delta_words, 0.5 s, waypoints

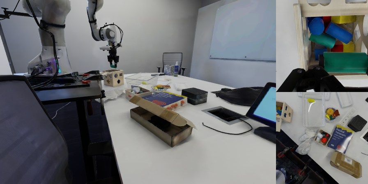R -236 132 1216, -1 100 0, -77 -1 63, 60. Camera 315, 0 31 95, 100 0 0

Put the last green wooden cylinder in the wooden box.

R right 12 down 54 away 11 ccw 1 close 39
